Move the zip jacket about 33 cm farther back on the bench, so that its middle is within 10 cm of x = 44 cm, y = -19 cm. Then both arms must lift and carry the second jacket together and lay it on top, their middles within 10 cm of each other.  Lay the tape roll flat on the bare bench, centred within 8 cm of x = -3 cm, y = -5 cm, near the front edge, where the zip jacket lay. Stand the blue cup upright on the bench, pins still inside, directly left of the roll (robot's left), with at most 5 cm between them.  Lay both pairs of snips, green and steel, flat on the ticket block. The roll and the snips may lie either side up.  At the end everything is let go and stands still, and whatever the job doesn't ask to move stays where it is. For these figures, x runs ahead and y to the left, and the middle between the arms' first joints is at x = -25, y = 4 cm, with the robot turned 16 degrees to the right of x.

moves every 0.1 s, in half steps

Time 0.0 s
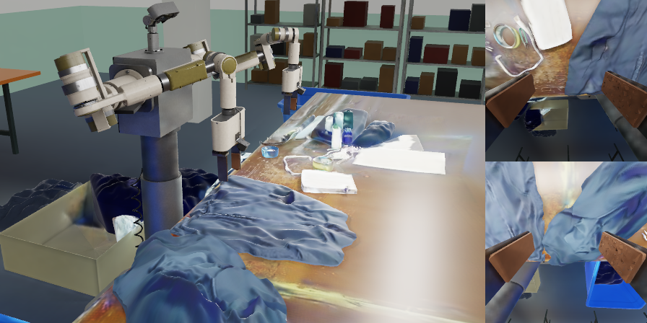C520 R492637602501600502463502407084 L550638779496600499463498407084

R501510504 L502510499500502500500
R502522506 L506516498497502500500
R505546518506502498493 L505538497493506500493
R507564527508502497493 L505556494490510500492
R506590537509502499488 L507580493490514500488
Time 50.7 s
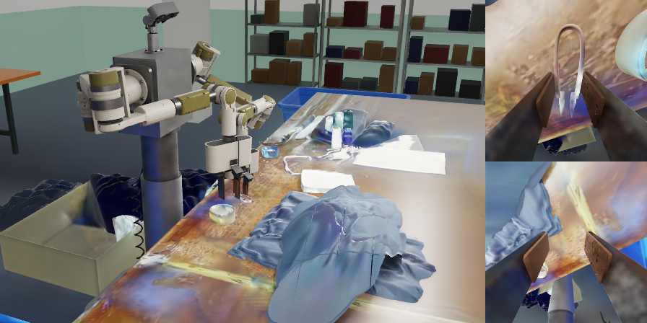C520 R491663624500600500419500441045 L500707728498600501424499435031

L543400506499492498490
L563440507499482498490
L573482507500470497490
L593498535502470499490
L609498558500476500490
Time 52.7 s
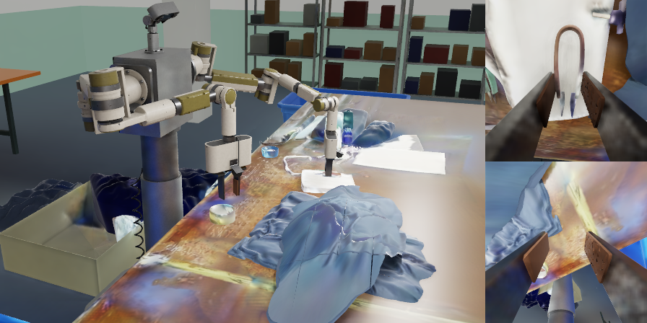C520 R491663624500600500419500441045 L592706776498600499490499401031

L498528501
L499518498
L500516500
L500508500
hold
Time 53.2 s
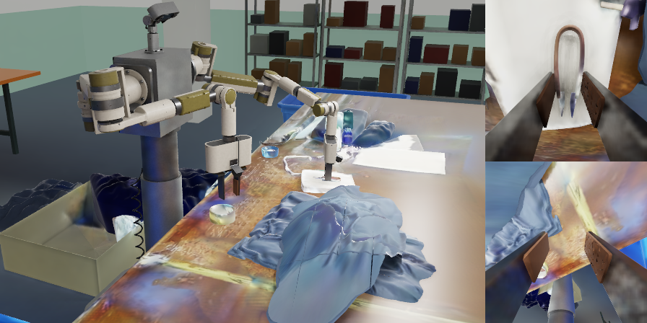C520 R491663624500600500419500441045 L592711776498600500490499400031

hold
hold
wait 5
L500500500500500500514
L500500500500500500514
L498500501500500500509
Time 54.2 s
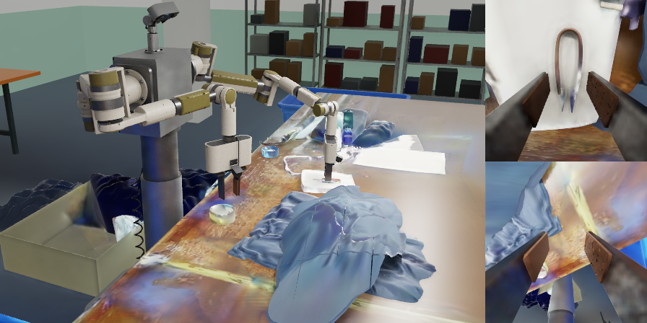C520 R491663624500600500419500441045 L592711776498600500490499400045

hold
hold
hold
L500488500
L500476500
L500456514
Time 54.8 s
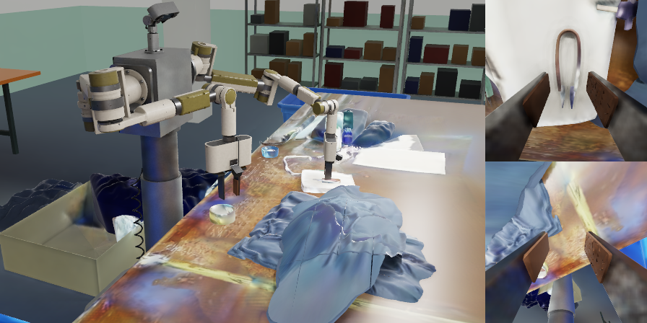C520 R491663624500600500419500441045 L592708777498600500489500401045

L497440531500504500500
L496462578500508500494
L494488617499512498494
L490498636502512499494
L488500633502510499500
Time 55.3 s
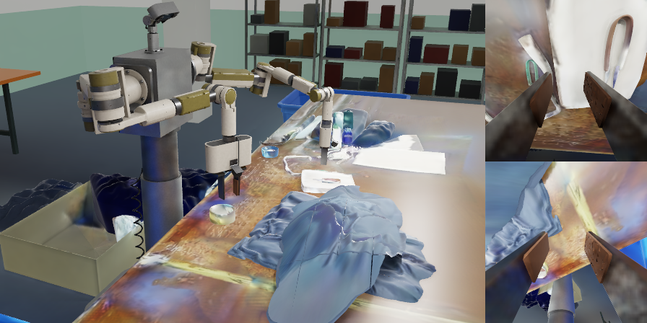C520 R491663624500600500419500441045 L590701798499600500481500402038

L490500615500508500500
L491500596500508500500
L495500562
L496500539
L498500518
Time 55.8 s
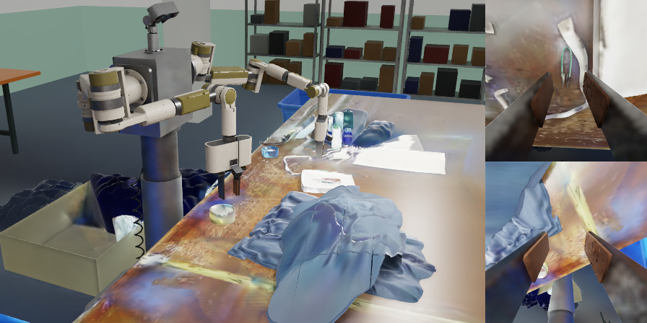C520 R491663624500600500419500441045 L589701819499600500475500403036

L499500506
hold
hold
L498510501
L498520501
L498542501500502500494
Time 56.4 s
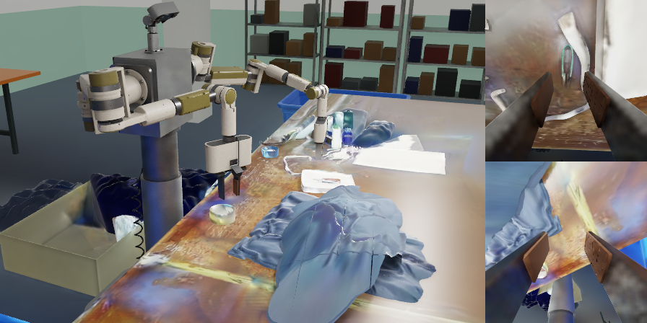C520 R491663624500600500419500441045 L588704819499600500475499403035

L497558502500502500494
L495560503
L497554502
L498540501
L498532501
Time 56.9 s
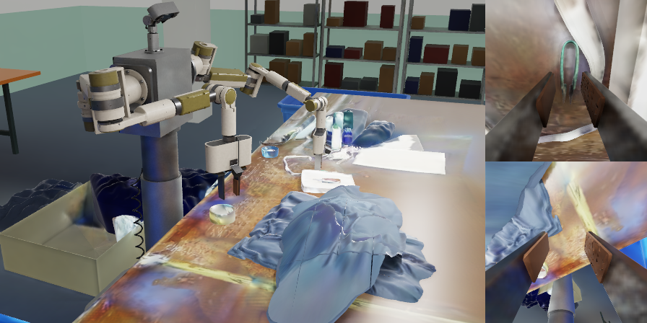C520 R491663624500600500419500441045 L588717820499600499475499403031

L498522501
L498516501
L500508500500500500469
L500502500500500500469
L500500500500500500479
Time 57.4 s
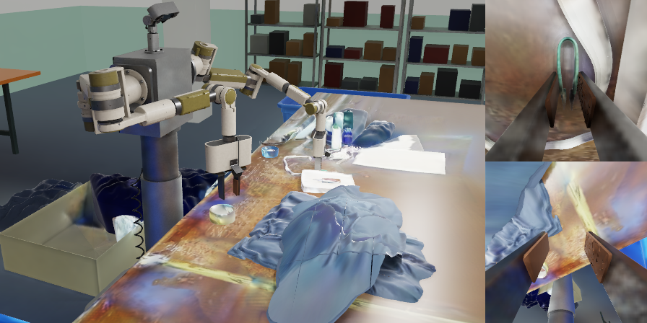C520 R491663624500600500419500441045 L588720820499600500474499403021

L500500500500500500479
L500500500500500500479
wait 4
L500490500
L500480500
L500458500
L502438499
L506424474500498500490
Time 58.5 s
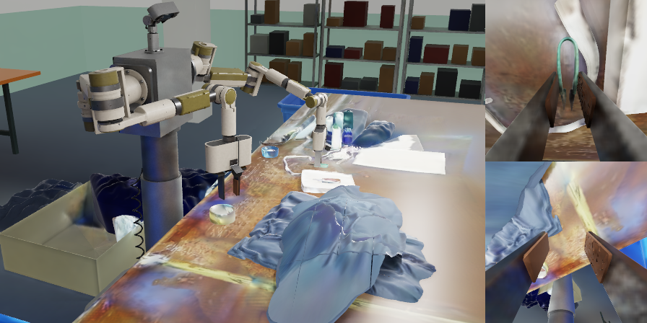C520 R491663624500600500419500441045 L588710819498600500474500403021

L511418449500494500490
L516450411499490498490
L517484388499488498490
L514504390500490500490
L513514403500490500490
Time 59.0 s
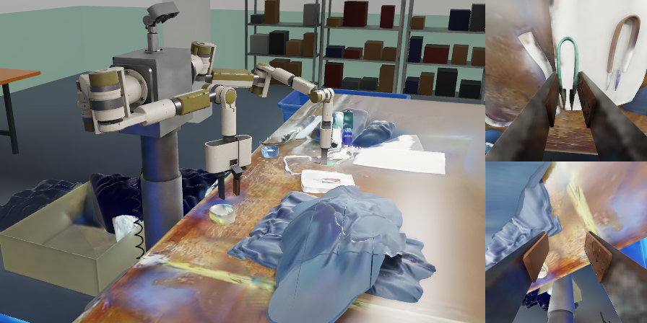C520 R491663624500600500419500441045 L591702796499600500485500401021

L506530442
L501544480
L497538500
L498524501
L500514500
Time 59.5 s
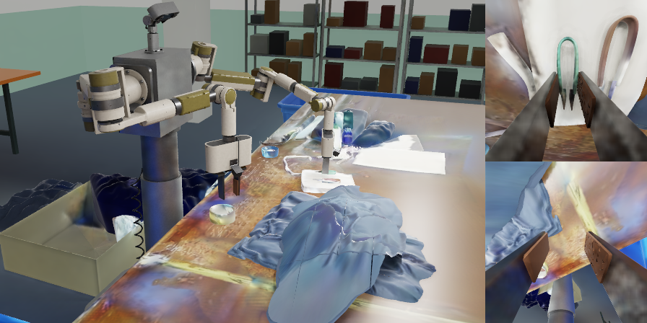C520 R491663624500600500419500441045 L591710791499600500487500401021

L500512500
L500508500
hold
hold
hold
L500500500500500500507
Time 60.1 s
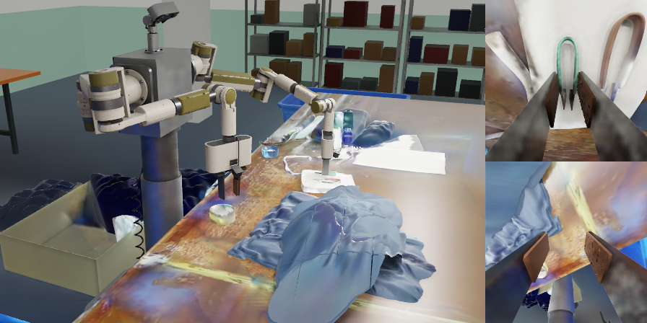C520 R491663624500600500419500441045 L592711791499600500487500401021

hold
hold
hold
hold
L500500500500500500514
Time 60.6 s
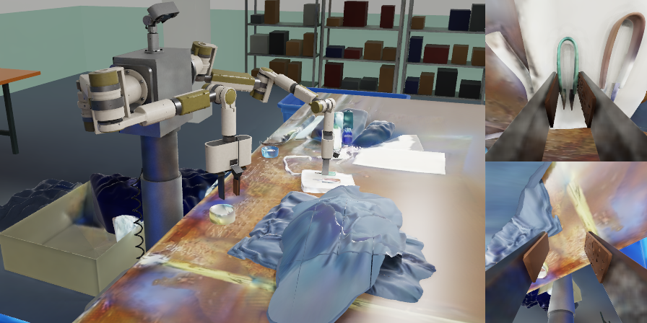C520 R491663624500600500419500441045 L592711791499600500487500401026

L500500500500500500513
hold
hold
hold
hold
L500488500
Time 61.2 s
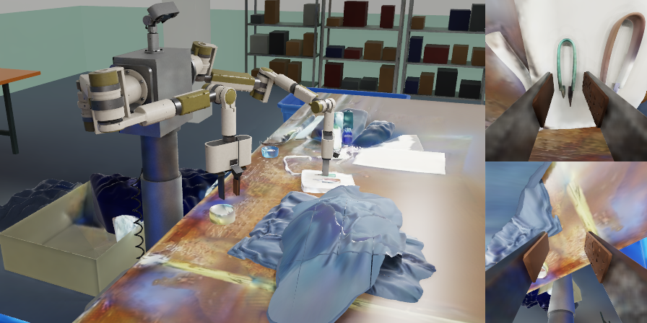C520 R491663624500600500419500441045 L591711791499600500486500401035

L500478500
L498454501
L498432504
L480438538499504498500
L461450574497506500500
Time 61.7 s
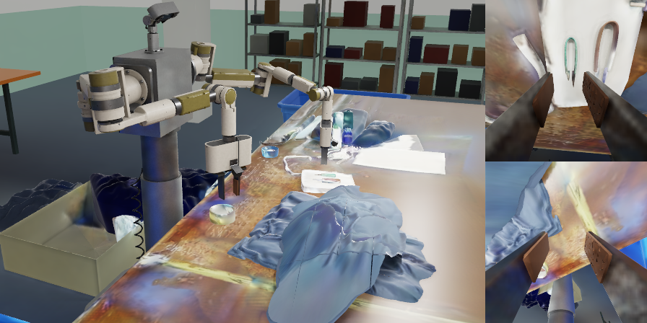C520 R491663624500600500419500441045 L590699794499600500484499401035

L448472600498506501500
L442490609498508501500
L438496614498508501495
L438496614497508500495
L438496614497508500500
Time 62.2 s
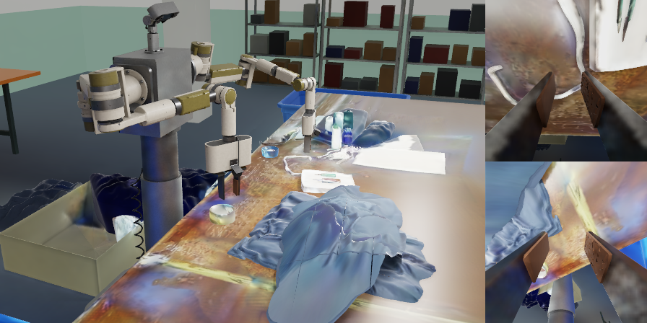C520 R491663624500600500419500441045 L575695821499600497476497403031

L438498614498508501500
L437498612497508502495
L437498612497506502495
L437496612498506501500
L437496612498508501500
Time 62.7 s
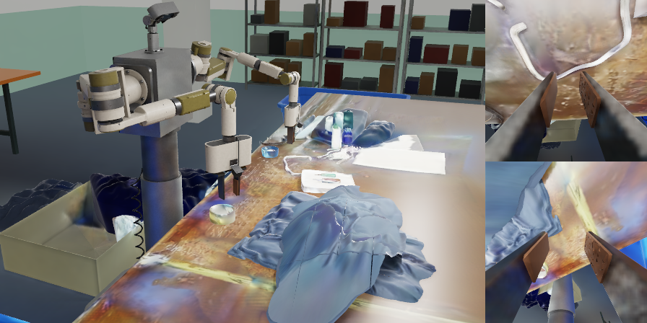C520 R491663624500600500419500441045 L559694850497600495467494406027

L435496613498508501500
L437496612498506501500
L437498610498506501495
L438498607498506501495
L448496590498504501500
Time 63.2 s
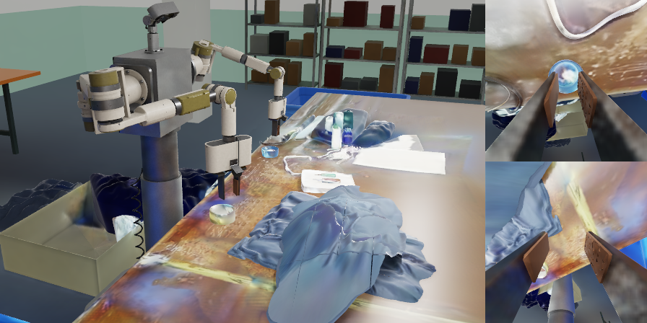C520 R491663624500600500419500441045 L543694877496600493458492409023

L457496574498504501500
L471498549
L483500531
L492500513
L497500502
